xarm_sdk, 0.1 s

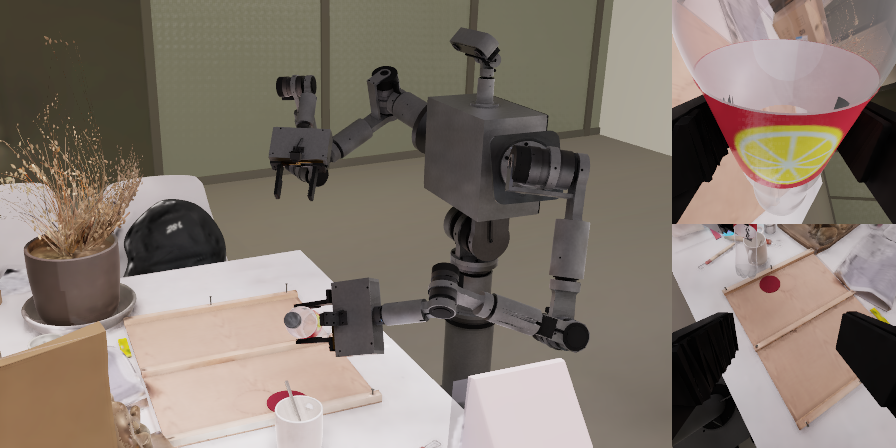R 418 -37 355, 34 58 -74, 86 -50 0, 71. L 515 329 204, 67 -67 -31, -12 -51 85, 59. Camera 942 1673 928, -32 -88 -34, -94 35 0
right.set_servo_cartesian([418.1, -36.7, 355.4, 179.8, -42.0, 59.9])
right.set_gripper_position(843)
left.set_servo_cartesian([515.1, 329.5, 203.5, 110.1, -25.3, 36.2])
left.set_gripper_position(691)

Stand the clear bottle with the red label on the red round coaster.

right.set_gripper_position(850)
left.set_servo_cartesian([516.4, 329.7, 204.2, 108.3, -6.3, 43.2])
left.set_gripper_position(565)
